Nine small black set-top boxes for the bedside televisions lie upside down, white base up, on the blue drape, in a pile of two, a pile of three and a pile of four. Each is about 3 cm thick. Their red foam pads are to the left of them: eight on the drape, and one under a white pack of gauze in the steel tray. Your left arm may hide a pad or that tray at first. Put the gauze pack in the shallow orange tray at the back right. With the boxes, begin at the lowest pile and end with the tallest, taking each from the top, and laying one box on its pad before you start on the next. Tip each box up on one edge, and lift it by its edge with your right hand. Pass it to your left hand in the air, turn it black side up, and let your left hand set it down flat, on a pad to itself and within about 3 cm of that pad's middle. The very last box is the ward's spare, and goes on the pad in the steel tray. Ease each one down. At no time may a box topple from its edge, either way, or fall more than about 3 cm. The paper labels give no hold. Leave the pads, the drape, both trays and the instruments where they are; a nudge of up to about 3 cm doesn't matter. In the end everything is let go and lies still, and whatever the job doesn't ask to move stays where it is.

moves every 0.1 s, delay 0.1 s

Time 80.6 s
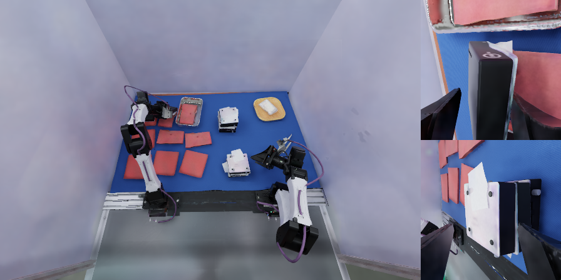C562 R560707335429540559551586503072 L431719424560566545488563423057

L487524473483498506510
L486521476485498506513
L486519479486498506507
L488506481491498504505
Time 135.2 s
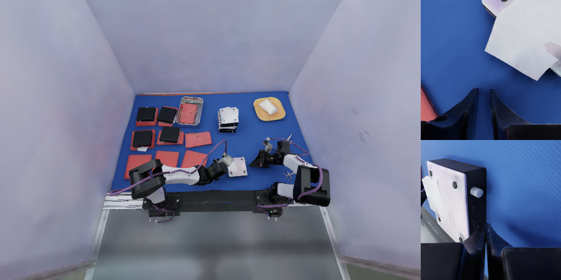C562 R560732335425561528564576506000 L512734329537573558572517432012

L539452510506501479500
L540451510506501478500
L541450511507501477500
L539453510507501478500
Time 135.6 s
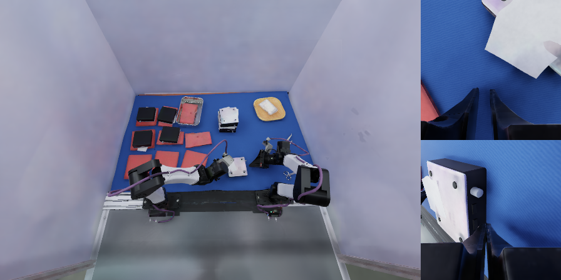C562 R560732335425561528564576506000 L513732329537573557571517432012

L531463509506500482500
L522478506504500487500
L515490503502500492500
L510495501501500495500
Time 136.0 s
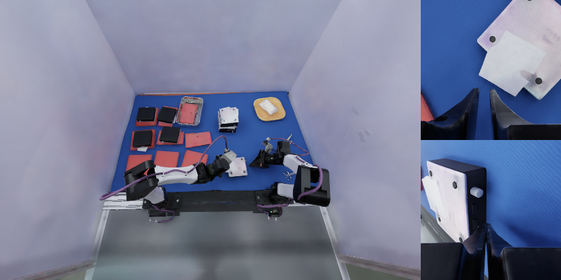C562 R560732335425561528564576506000 L520722331547564560573510433012

L507498501501500497500
L504500501
L501501501
L499503500
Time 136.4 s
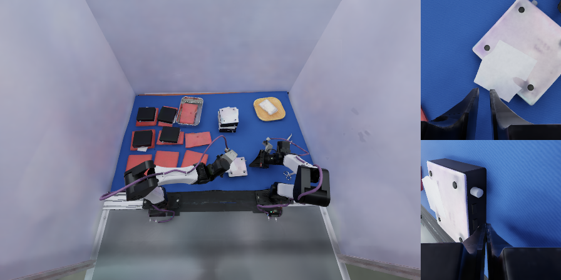C562 R560732335425561528564576506000 L522721332550562561574507433012

L498504500
L498504500
L498504500
L498503500
L498502500
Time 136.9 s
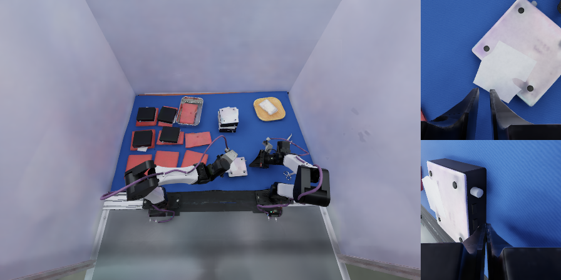C562 R560732335425561528564576506000 L522721332550562561574507433012

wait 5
L500509500
L501515500
L501517500
L501517499
L500515499
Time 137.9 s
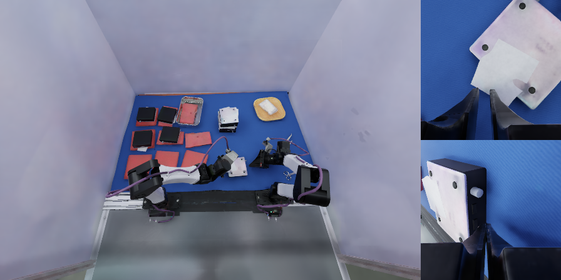C562 R560732335425561528564576506000 L523724332549563561573508433012

L500514499
L499513500
L499511500
L499511500
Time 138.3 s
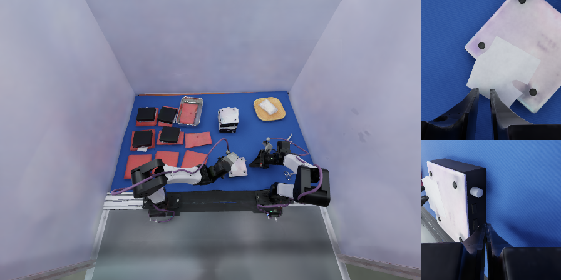C562 R560732335425561528564576506000 L523728332549563560573508432012

L499511499
L498510499
L497508499
L497505500
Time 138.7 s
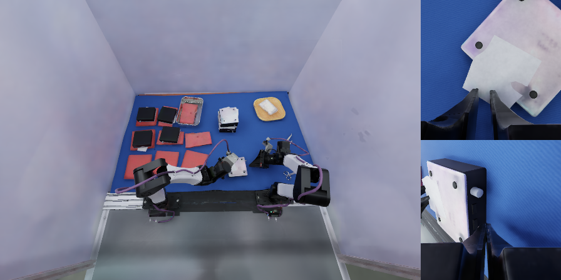C562 R560732335425561528564576506000 L524730332549563560573508432012

L496504500
L496505500
L495505500
L496504500
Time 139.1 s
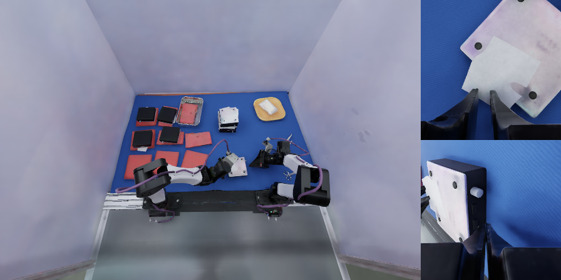C562 R560732335425561528564576506000 L524730332550562560573507432012

L498502500
hold
hold
hold
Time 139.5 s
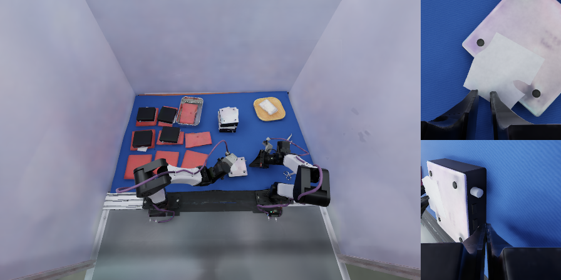C562 R560732335425561528564576506000 L523731332549562561574508433012

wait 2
R494501499499499499500 L503501500498503498500
R489502499498498499500 L506501500496505496500
R487503499497499499500 L508501500495506495500
R489503501497500499500 L509500499495506495500
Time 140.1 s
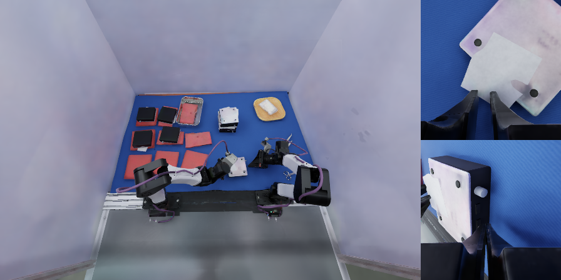C562 R558732335424561525564577507000 L524731331551562560573506432012

R492504502497502498500 L508499501496505496500
R492504502497502498500 L507500501497505496500
R492504501498502499500 L506500502498504497500
R492504501 L505499502498504497500
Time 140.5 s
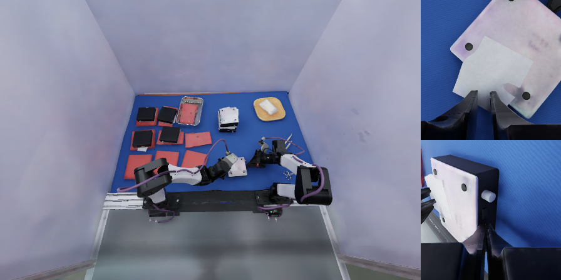C562 R555732335425562523564576507000 L525731331555562556571502430012

R491503500 L506497502499503497500
R492503498 L507496501499504496500
R494503497 L508495501499504496500
R494502496 L509495501499504496500
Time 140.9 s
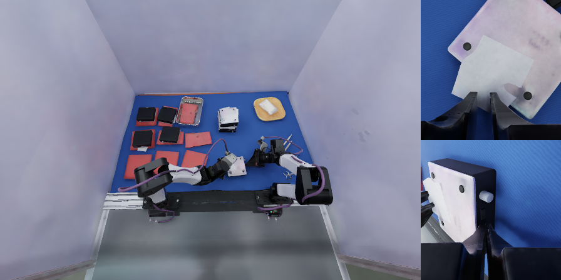C562 R554733336426563524566575506000 L525732331554563556571502430012

R494502496 L509495501499504496500
R494502496 L509495501499504496500
R494502496 L509495501499503496500
R494502496 L509494501499503496500
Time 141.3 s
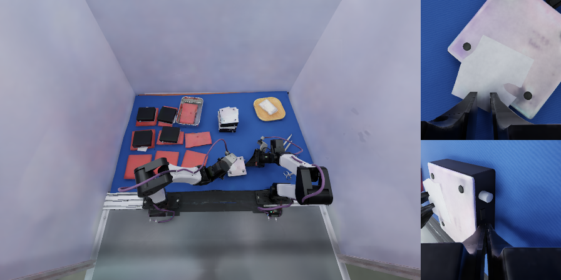C562 R554733336426563524566575505000 L525732331554563556571502429012

R494502496 L509494501499503496500
R494494496 L508495501499503496500
R493486495500500504500 L508494501500503497500
R491479494500500505514 L506494501500502497500
R490473492499500506507 L504495501500501498500
R489475491497500507515 L503495501
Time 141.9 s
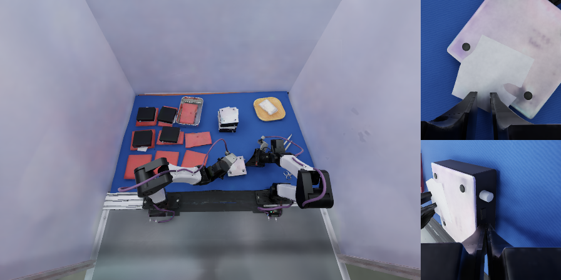C562 R554731336427563526567574507005 L524733331554563556571502429012

R488478489495499509508 L503495500500501499500
R488485487494499509523 L502496500
R488489486494499511516 L502496500500500499500
R485490486494498514521 L501496500
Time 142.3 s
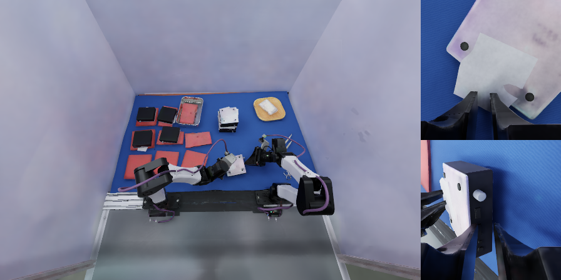C562 R554727337427562528566574508023 L523733331552564556571504430012

R483493486494498516512 L502495500500500499500
R479493486494497520509 L501495501
R477495486494497522500 L502494501500499498500
R478494488493497524500 L503493502
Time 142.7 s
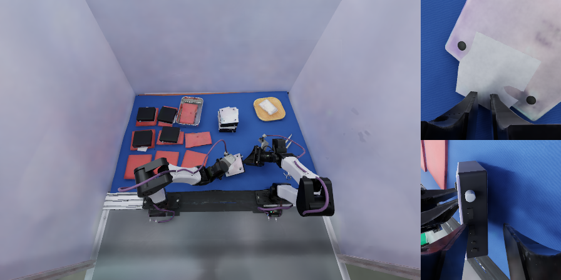C562 R551724336420554528557582507039 L521735331549566557572506430012

R479493489493498524500 L504493502500500497500
R482493486492497521500 L505492502500500497500
R485494484492497519500 L505492501500500497500
R487495484493496516500 L506492501500500497500
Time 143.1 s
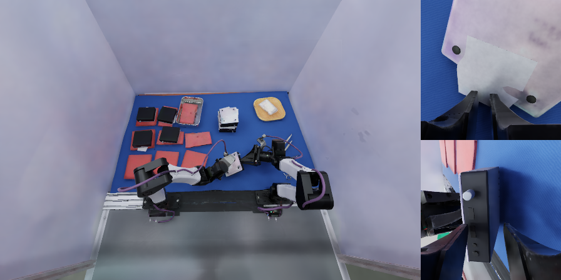C562 R546721338412537528540591506040 L520735331549567557572507431012

R489496485494496515500 L505492501500500497500
R494495487495497512515 L504492502500500497500
R498494488496497510515 L504492501
R501494490497498508511 L504493501
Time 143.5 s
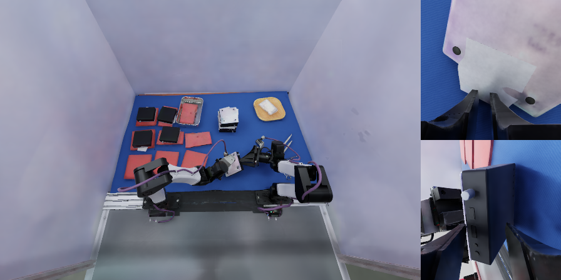C562 R544720336407527525529596503049 L520735331549566557572506431012

R500492492498498507520 L503493500
R499492493498498507519 L502494501
R498491493498497506514 L502494501
R498493493498498506500 L502494501
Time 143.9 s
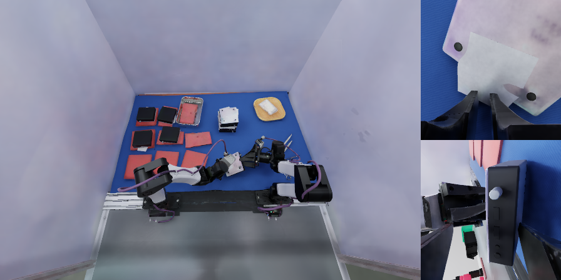C562 R544717335405522523524597503073 L521735331550566556572505430012

R499496493498498504500 L502494500
R499497493498499503500 L501495500
R500500493498499502500 L501497501
R500500493498499502500
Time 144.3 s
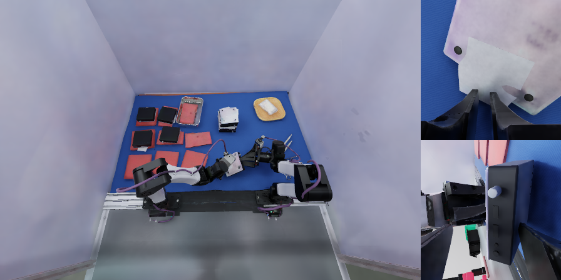C562 R543716335405520522521598503073 L521734331551565556572505430012

R500500493498499502500
R500500494
R500500495
hold
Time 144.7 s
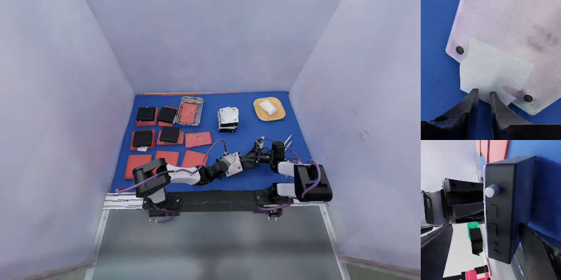C562 R543716334404519521520598501073 L521733331551565556572505430012

hold
hold
hold
hold
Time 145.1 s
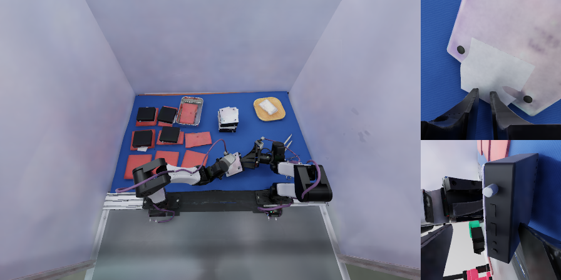C562 R543716333404519521519598500073 L521733331551565556572505430012

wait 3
R497507501501501496500 L502500500
R495513501501501493500 L505498500500501498500
R492523500502502488491 L510496500500502496500
R491531501502502483491 L513496500500503495500
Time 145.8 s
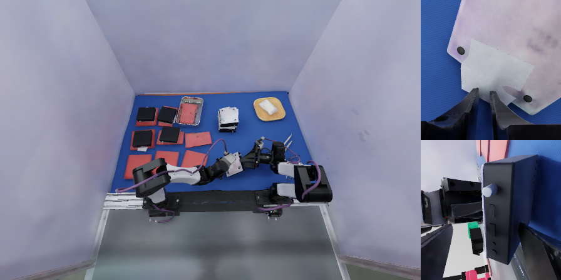C562 R543716334404520521521598501072 L522733331551565556572504430012

R493535501502503481479 L515494501500503494500
R497535502501504480485 L516493502501503494500
R502532503501505482473 L512493502502501496500
R505528503501504484482 L508494502503500498500
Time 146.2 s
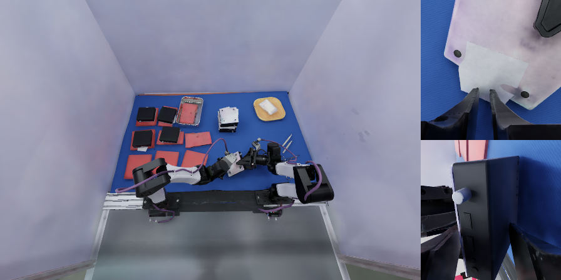C562 R540723333408532522534594503049 L524731330554563555570501429012

R506520503501503488480 L501492502505496501500
R504514501500502492486 L497488501507494503500
R503509500500501495485 L492486500509491506500
R503507500500501496487 L487484498511490508500
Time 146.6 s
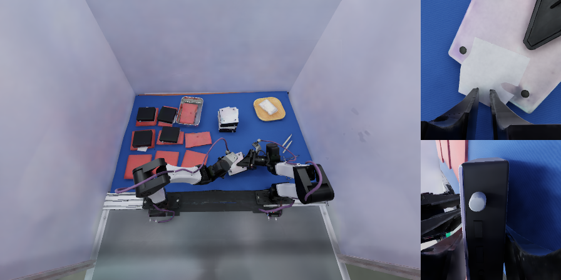C562 R542727334412539525541591503032 L525729331553562558572504431012

R504503500499500499484 L482483493509493506500
R504499500499500502484 L477484489506497504500
R502482501501498502484 L470479484503503502506
R498466502504496501490 L462477480501508501506
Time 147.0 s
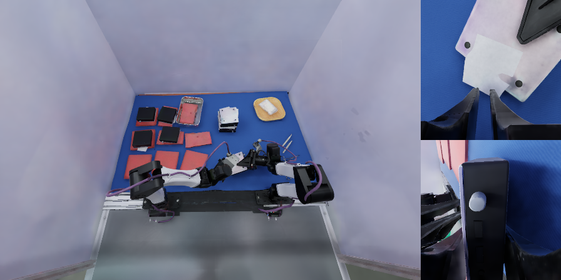C562 R542727334412539526541591503032 L524723329550558564574510433013

R491449506512492500490 L458475483500512503510
R487438513519489500490 L460474486499515504507
R484446512520487499490 L465475495499516506510
R484456510519486498490 L464481502498516509506
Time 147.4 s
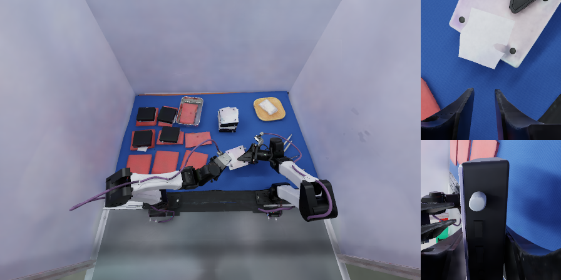C562 R541712338410533528539590519032 L515707325560552560568505427024

R484463510520486497490 L469481506498517509509
R484464513522486497490 L475475508498518508506
R483466515524486497490 L481469510498518505509
R483469516525486497490 L484468510498519504505
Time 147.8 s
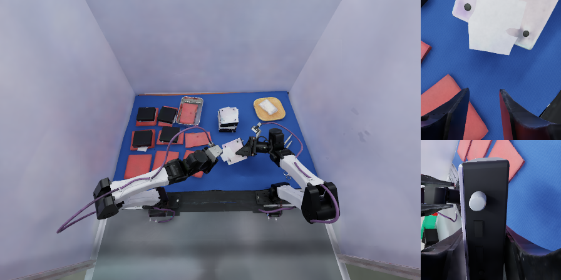C562 R536699342407529523536583542032 L506697331564554554562506421035

R483471516525486497490 L486470511498519504508
R483471517526486498490 L488471511498520504505
R483473518527487498490 L491473512497520504508
R483475517526487498490 L493477513496520504505
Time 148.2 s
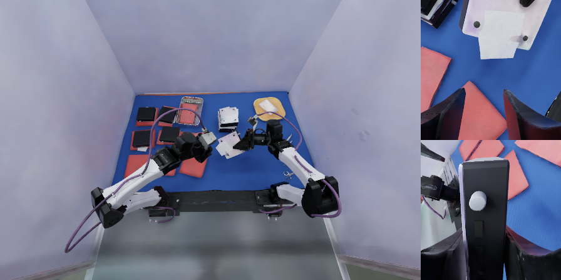C562 R531690347405525517530570564032 L500682339570553548554506416044

R487482512520490498490 L497489505496518504500
R487483512520490498490 L498489505496518503506
R486483513521489498490 L498487506496518502506
R487485511518490498490 L499488508496515501500
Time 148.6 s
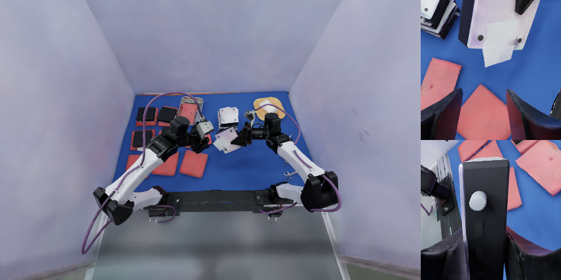C562 R528684351403523513524555580032 L498674345574554539543506410051

R486484513520490499490 L499484513496515500506
R486485512521489499490 L501484511495517500506
R487487511517491499490 L502488509495515500500
R486487512518490499490 L503489511496516500508
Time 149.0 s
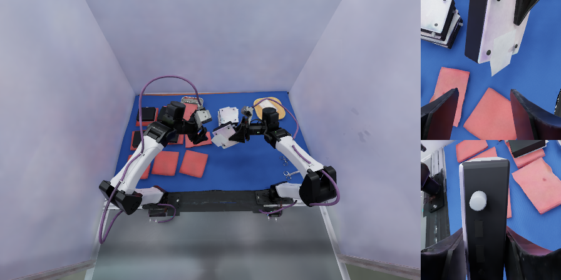C562 R525679354403521508516540590032 L497665353578553532535505407058

R487489511518491498490 L505493506495517500508
R487490511518491498490 L505490508495517499505
R490493508513493498490 L504497504495513499500
R490495507513493499490 L506503499494514500508
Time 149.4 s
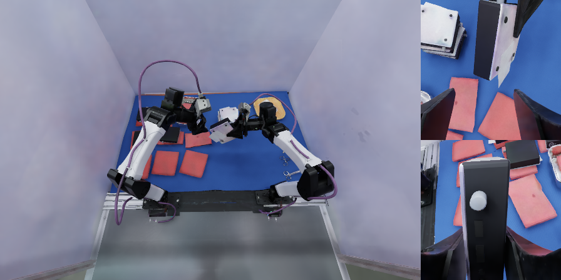C562 R522676358402521504510525596032 L498658360581553524526505403066

R490497507512493499490 L508505497494514499508
R488496509513492499490 L510502501494514499506
R489495508512493499490 L509504501494512499500
R491496506510494499490 L506506498494510499500
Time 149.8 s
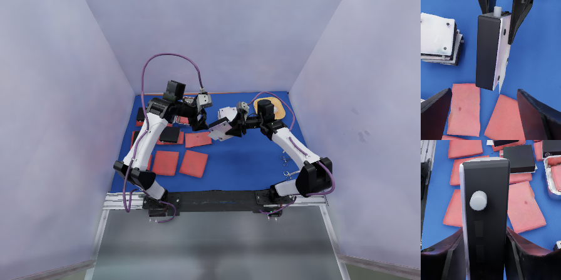C562 R520675360402521501505515599032 L500656362584553516517504401073

R492500504509495499490 L506508494494510499505
R492503504508495499490 L507509493495509498505
R491506505508495499490 L509509495495509498500
R491506505508495499490 L510510496495509498500
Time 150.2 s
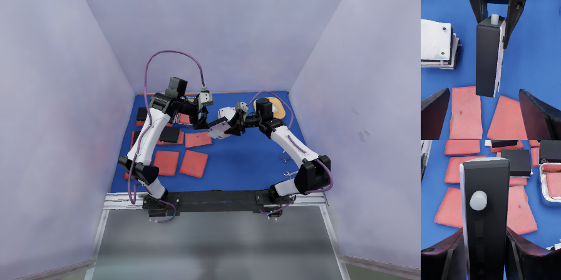C562 R519676361402521500501507600032 L501656363584552511511503401078

R492503504506496499490 L508510496495508499500
R493500503505496500490 L507509494495507499500
R494498502503497500490 L505508492495506499500
R494497502503498500490 L505506492495505498500
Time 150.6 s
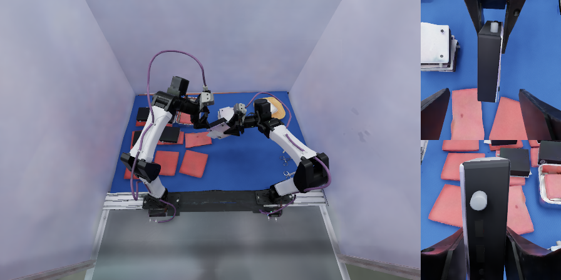C562 R518678362402522498499503600032 L502658364585553508508502400078

R494497502 L505506492496505498500
R494497502 L505506493496505498500
R495497502 L504506494496504499500
R497499502 L503507496496503500500
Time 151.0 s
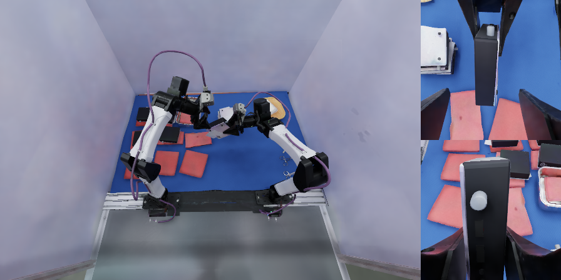C562 R517677362402521497497501600032 L503657363586551506506502400078

L501506498497501501500
L500504499
hold
hold
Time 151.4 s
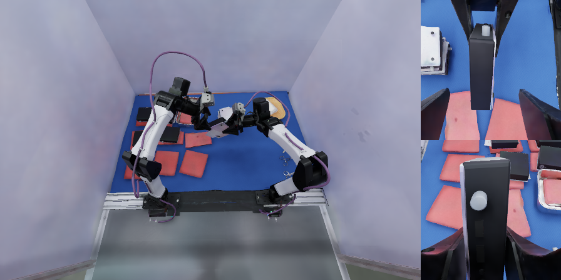C562 R517677362402521497497500600032 L503659362586552502504498400078

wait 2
R494494501501500501490 L503501499502500502500
R487487502504500503490 L507503499504500504500
R481481503505500506490 L511505500506499506490
R479476504507501508490 L512507502508498508490
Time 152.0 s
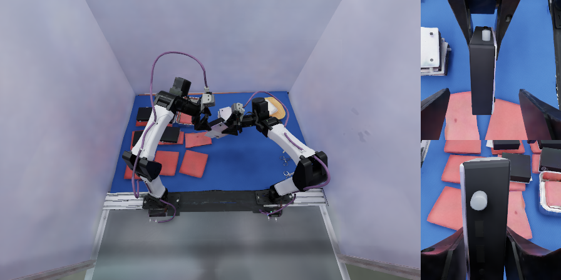C562 R515676361402521495495499600032 L504659362585552502503498400077

R483477506506502507490 L509506505508497508476
R488481507505502506490 L504504507507496506483
R494487506503503504490 L501502509506496504472
R497490507502503503490 L500500509505496503483
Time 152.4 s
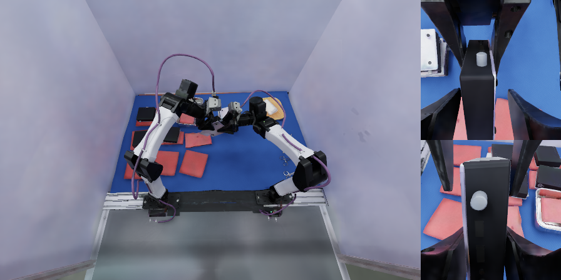C562 R510671361401516495494494600032 L508661360582557502501503400050

R498492506502503503490 L500500507504496503473
R498493505501502502490 L500500506504497502483
R499493504502502502514 L501499504503497502484
R500493505502502502500 L501499504503498502485
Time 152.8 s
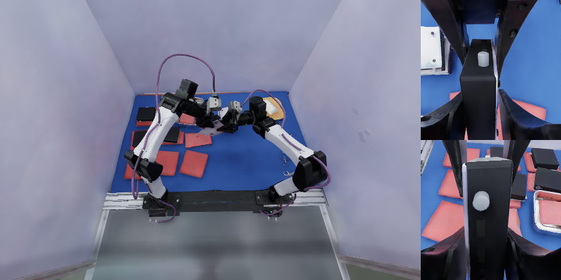C562 R509670362401515495494494600032 L508662361582558504502505400032

R501492505502502502520 L501499504503498502485
R502493504501502502508 L500498504
R514488503501502502521 L492497503
R526483503501502501517 L484496502
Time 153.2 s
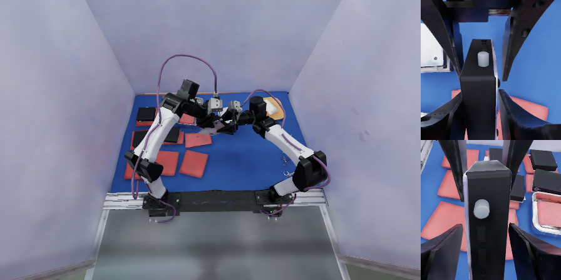C562 R509669362401514496494493600053 L508662362580560506503506400032

R536478501500501501517 L470496500
R544473498501501501505 L457496498
R534477492 L461496494
R524484489496501502500 L471496489500497501490
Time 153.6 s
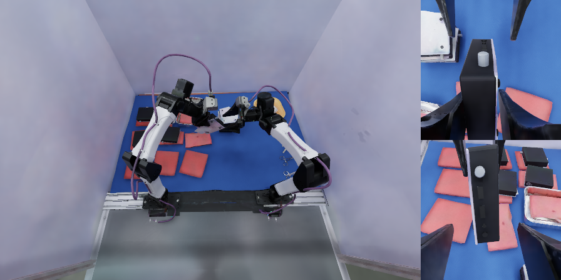C562 R518665365401514499498493600071 L500663365579561511507508401032

R515491490490504502500 L483497485501493504490
R515497497484508503500 L480501484501487507490
R518500503480511503500 L473502489504481510490
R521504511479514503500 L464505492505478512490
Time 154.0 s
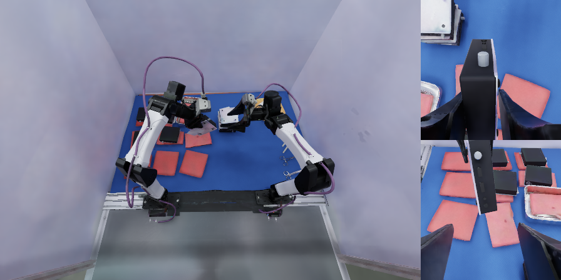C562 R523662364401513501501500600071 L493663362574565517515509402032

R521505516478515503500 L457509494505476513490
R516505512484512503500 L467507499504482509490
R515507514485511503500 L465509500503482509490
R515510516485511502500 L462510500504482509490
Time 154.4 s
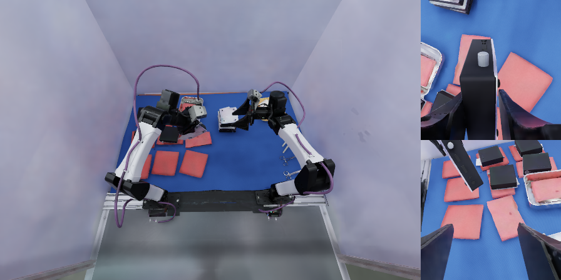C562 R528663368401511510512517598071 L483665357562571533531516406032

R516510518486511502500 L460513499503483509490
R517515521485512502500 L454512497504482509490
R517518523484512502500 L452509498505482509490
R517519524484512502500 L452512497504482509490
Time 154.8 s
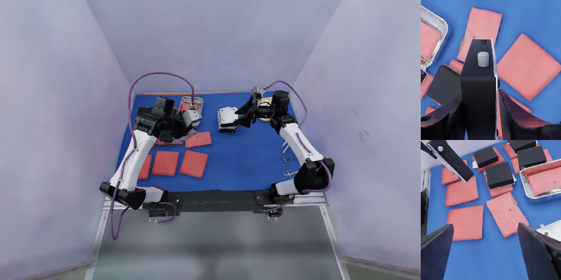C562 R531663372402511516519528594071 L472669355550576543543521412031

R518520525484512502500 L451513496504483509490
R518520525484512502500 L451514496504483509490
R517519525484512502500 L450515496504483509490
R514515520488510501500 L462510499503488507490
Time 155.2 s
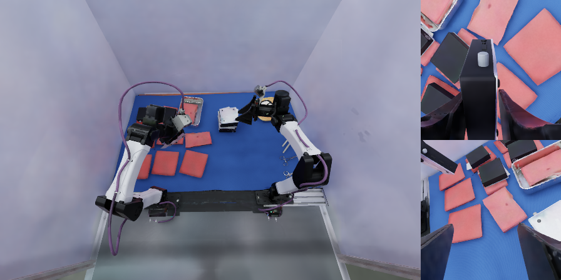C562 R535668378404513523526541587071 L458673352535578552555527421031

R514514520489510501500 L462510499504489508490
R515512521489510501500 L460511499504489508490
R517512525488511502500 L454516495503488510490
R515509522490510502500 L462511496503490508490
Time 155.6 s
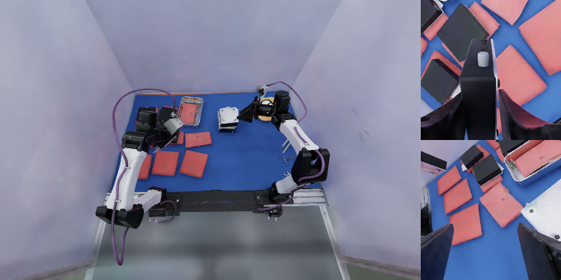C562 R538673383405515528532551580071 L447677350523579557564532430031

R514510522490510502500 L463509497504491509490
R514509522491510502500 L461511498504491509490
R515510526490511501500 L454515496503488510490
R514508523492510501500 L462511497503491509490
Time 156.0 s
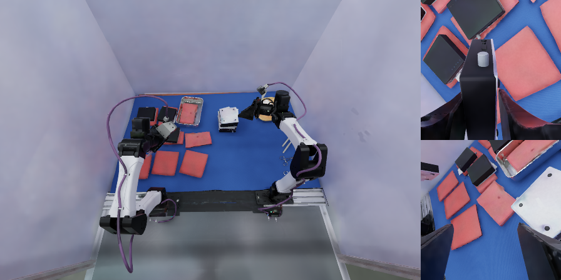C562 R541677388407518533536560571071 L436681347511579561570537439031

R514508522492511501500 L463511498503491509490
R514510521490511502500 L462512498503491510490
R515512524488512502500 L454515496503488511490
R514510522491510501500 L463511497503491509490
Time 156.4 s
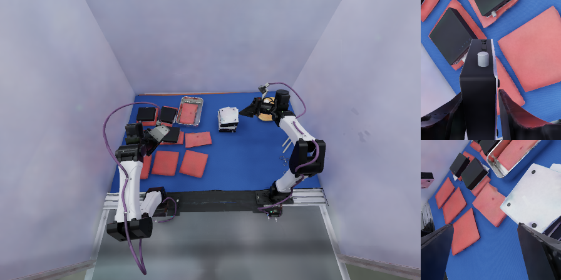C562 R544680393409520537541567562071 L425686344499578562574543448031

R514511522490511501500 L463510498503491510490
R513511520489511501500 L461510498504490511490
R514513522488512502500 L456514496503488512490
R514518523485513502500 L452516494503485513490
